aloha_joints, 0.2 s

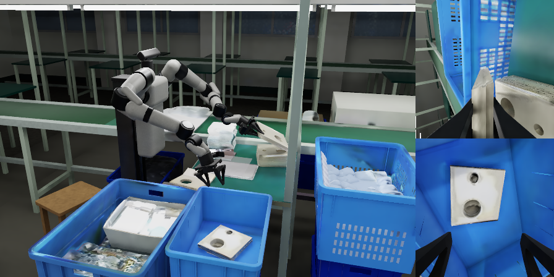R joints -49 75 -57 -102 2 22 -42, 478 -380 124, 37 -1 -93, 91 -19 37, 70. L joints -44 37 -62 -114 -24 63 -14, 571 77 194, 87 -1 -49, -49 -6 -87, 16. Camera 898 -1663 812, -31 89 -34, 94 33 0
[-0.777, 0.646, -1.076, -1.992, -0.411, 1.103, -0.239, 0.18, -0.864, 1.312, -1.003, -1.778, 0.029, 0.385, -0.727, 0.78]

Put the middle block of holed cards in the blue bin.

[-0.763, 0.672, -1.065, -2.024, -0.392, 1.074, -0.242, 0.00, -0.869, 1.323, -1.001, -1.793, 0.035, 0.351, -0.721, 0.73]
